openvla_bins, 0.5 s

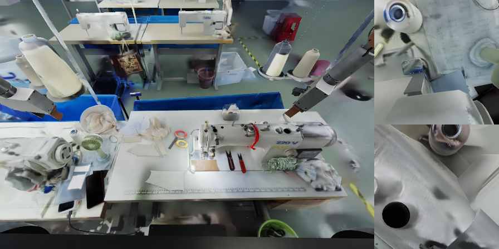R 421 -64 591, -15 50 85, 71 -54 44, 72. L -541 -37 594, 3 43 90, 99 12 -9, 69. Base. Head 0 50. Camera 716, 0 -63 -78

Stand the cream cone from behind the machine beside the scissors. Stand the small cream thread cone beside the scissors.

128 128 128 128 128 128 253 128 128 128 128 128 128 243 147 129 133 128 128
